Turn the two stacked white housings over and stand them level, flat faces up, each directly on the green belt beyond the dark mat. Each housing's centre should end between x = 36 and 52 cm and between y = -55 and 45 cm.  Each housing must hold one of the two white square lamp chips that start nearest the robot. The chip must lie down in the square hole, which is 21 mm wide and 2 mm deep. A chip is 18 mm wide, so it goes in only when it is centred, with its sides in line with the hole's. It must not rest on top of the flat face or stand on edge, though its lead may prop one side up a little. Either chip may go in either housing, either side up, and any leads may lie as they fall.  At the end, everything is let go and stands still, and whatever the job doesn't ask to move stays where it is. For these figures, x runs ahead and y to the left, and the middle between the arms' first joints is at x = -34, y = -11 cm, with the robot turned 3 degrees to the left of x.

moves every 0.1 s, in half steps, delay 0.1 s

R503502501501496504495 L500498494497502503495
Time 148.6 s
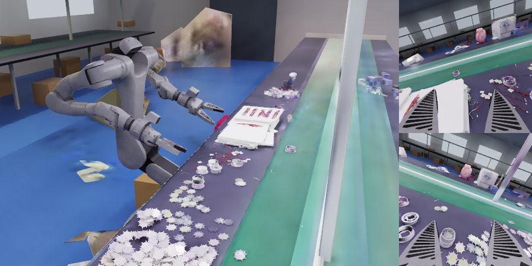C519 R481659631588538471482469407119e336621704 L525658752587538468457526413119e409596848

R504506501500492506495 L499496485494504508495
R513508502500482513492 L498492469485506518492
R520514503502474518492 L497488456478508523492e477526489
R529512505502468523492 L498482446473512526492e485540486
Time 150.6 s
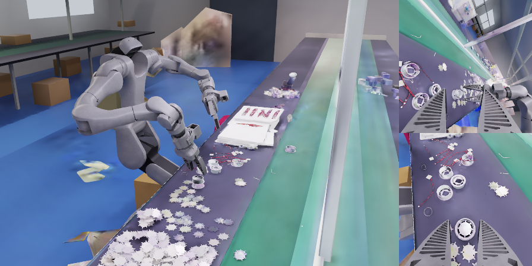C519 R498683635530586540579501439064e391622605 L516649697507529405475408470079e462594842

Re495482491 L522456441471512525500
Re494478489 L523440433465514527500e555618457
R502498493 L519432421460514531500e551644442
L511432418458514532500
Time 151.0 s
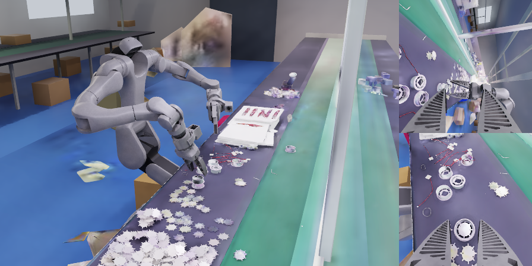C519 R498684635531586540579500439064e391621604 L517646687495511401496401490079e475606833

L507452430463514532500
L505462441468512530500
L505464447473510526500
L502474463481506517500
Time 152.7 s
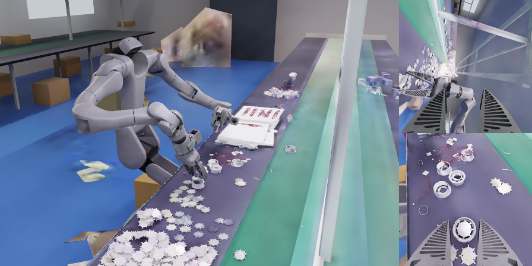C519 R499690636531586540579500439064e390622604 L518638672486481403523404516079e484627814

R498508501
R498504501498500501495
R497504499498500501495
R499502498500500500492
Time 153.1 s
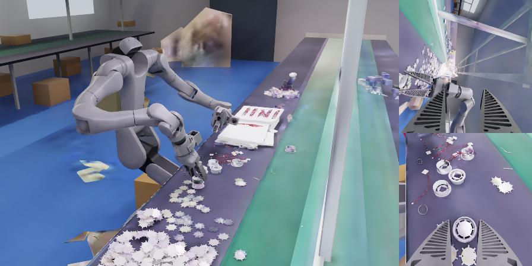C519 R498691636531586540579500439059e390622605 L518638672486481403523404516079e484627814

R499502498500502500492
R498502501500502500492
R498500501500500500492
R498500501500500500492
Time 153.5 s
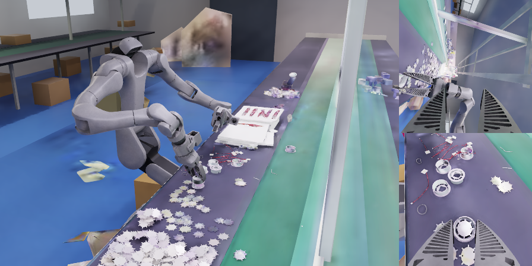C519 R498691636531587539579500438050e390622605 L518638672486481403523404516079e484627814

R499500503500500500495
R499500503500500500495
R500492500500500500506
R500484500
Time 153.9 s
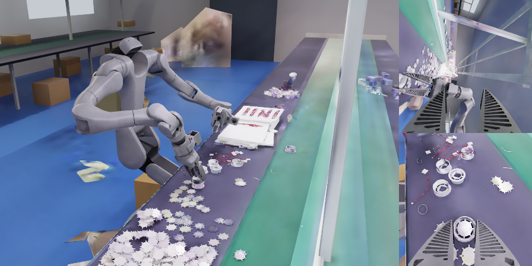C519 R498691636531587539579500438049e389622604 L518638672486481403523404516079e484627814

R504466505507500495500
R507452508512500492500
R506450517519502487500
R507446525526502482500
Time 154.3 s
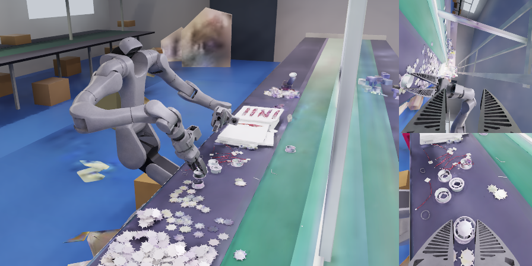C519 R500682637536582544578499438049e388622605 L518638672486481403523404516079e484627814

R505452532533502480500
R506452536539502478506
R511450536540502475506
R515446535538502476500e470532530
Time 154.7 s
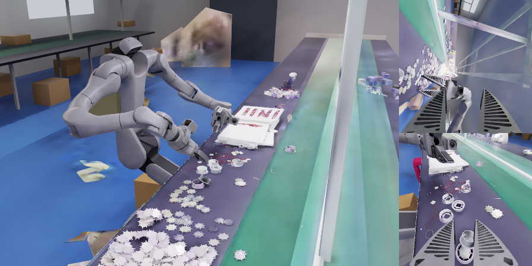C519 R503668643550561562578501437041e381627609 L518638672486481403523404516079e484627814

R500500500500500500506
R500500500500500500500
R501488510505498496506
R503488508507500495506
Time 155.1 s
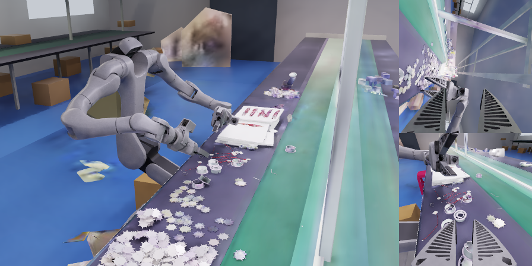C519 R504665645552554566578503437036e379629611 L518638672486481403523404516079e484627814

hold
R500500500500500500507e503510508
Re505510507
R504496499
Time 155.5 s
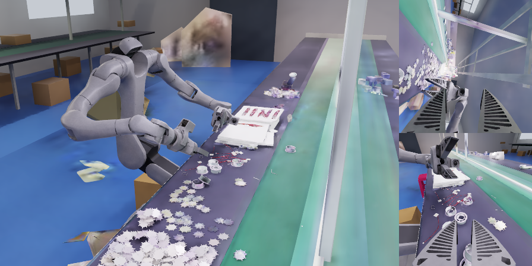C519 R504665646552554567578503437031e379630612 L518638672486481403523404516079e484627814

hold
hold
hold
hold
hold
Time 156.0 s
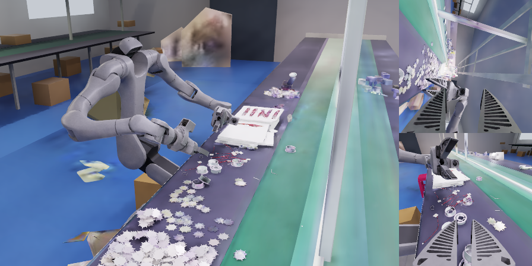C519 R504665645552554566578503437031e380631612 L518638672486481403523404516079e484627814

hold
R502504499497500503533
R504508499496502506533
R508518497488502515520
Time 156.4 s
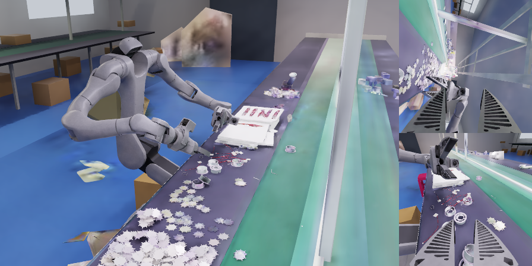C519 R505666645551556565577503437060e382629610 L518638672486481403523404516079e484627814

R511524496483502523500e534446458
R519522489476504528500e561438451
R522524479470506530500
R531514479470506530500
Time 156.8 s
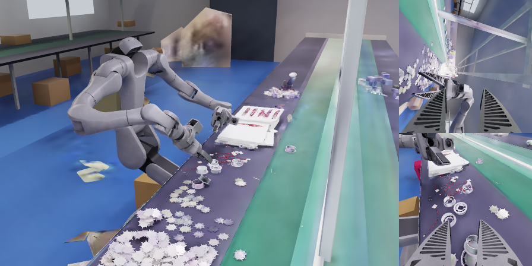C519 R505674646540571558575510435063e390623605 L518638672486481403523404516079e484627814

R540506475469506526500
R542502481474504522500
R538500489479502518500
R526508491485502512500
